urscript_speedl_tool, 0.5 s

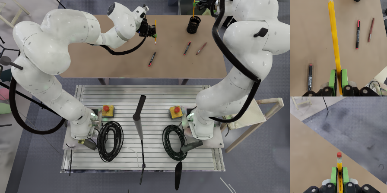R 347 741 962, -61 51 61, 71 0 70, 6. L 64 786 730, 66 72 19, 75 -64 -18, 6. Camera 960, 0 93 36, 100 0 0

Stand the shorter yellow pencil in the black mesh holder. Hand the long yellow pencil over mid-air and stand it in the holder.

speedl(in_tool([-0.100, -0.002, 0.027, 0.01, 0.01, -0.02]), a=5) # right
rq_move(254) # right
speedl(in_tool([0.000, 0.000, 0.000, 0.00, 0.00, 0.00]), a=5) # left
rq_move(255) # left
